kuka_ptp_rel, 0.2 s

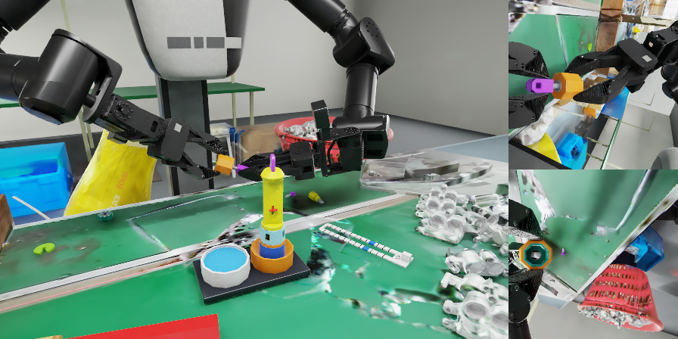R joints -14 -49 42 -113 87 -63 -2, 187 -13 134, -21 81 -55, -37 46 81, 40. L joints -34 45 -83 -75 45 -26 -69, 207 40 115, -46 -87 -17, -88 42 24, 18. Camera 835 -222 366, -85 39 -34, 42 91 -2

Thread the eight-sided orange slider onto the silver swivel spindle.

R: PTP_REL {A1 -0.28, A2 0.65, A3 0.34, A4 0.55, A5 0.28, A6 -0.01, A7 0.07}
R: GRIP(23.7)
L: GRIP(1.6)
